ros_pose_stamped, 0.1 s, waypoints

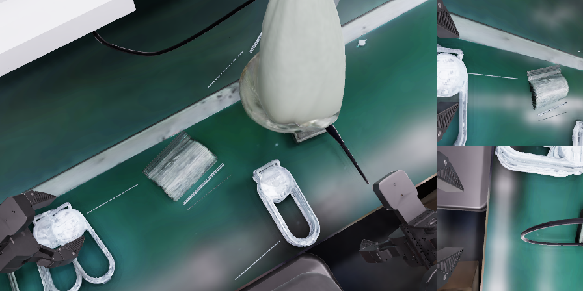R 103 -320 50, 20 -1 -98, 8 -100 2, 81. L 417 187 39, 15 -54 -83, -99 -14 -8, 89. Camera 146 11 1051, 25 -14 -96, -49 -87 0
right_pose: {position: {x: 0.1027, y: -0.3201, z: 0.0501}, orientation: {x: 0.994, y: 0.039, z: 0.102, w: 0.008}}
right_gripper: {position: 0.0815}
left_pose: {position: {x: 0.4172, y: 0.1866, z: 0.0393}, orientation: {x: 0.714, y: -0.636, z: 0.245, w: 0.161}}
left_gripper: {position: 0.0885}

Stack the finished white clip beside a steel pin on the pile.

right_pose: {position: {x: 0.1024, y: -0.3199, z: 0.0501}, orientation: {x: 0.994, y: 0.040, z: 0.102, w: 0.008}}
right_gripper: {position: 0.0816}
left_pose: {position: {x: 0.4143, y: 0.1872, z: 0.0294}, orientation: {x: 0.715, y: -0.635, z: 0.243, w: 0.162}}
left_gripper: {position: 0.0892}
